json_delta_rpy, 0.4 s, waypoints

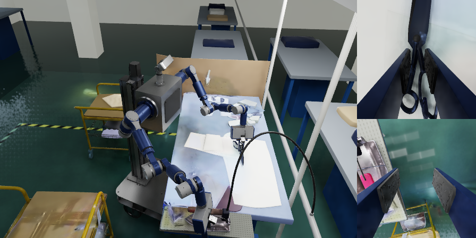R 631 -620 177, 17 2 -98, 12 -99 0, 47. L 592 176 32, 10 -21 -97, -88 -47 1, 19. Base. Head 6 52. Camera 829 -1322 1284, -36 74 -56, 90 44 0

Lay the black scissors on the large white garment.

{"right": {"position": {"x": -0.1, "y": -0.1, "z": 0.0}, "grip": 0.54}, "left": {"position": {"x": 1.0, "y": -0.7, "z": -7.0}, "rotation": {"roll": -0.1, "pitch": 0.0, "yaw": 0.3}, "grip": 0.00}, "base": {"forward": -0.1, "left": 0.0, "turn_left": 0.0}, "head": {"pan": -0.1, "tilt": -0.1}}
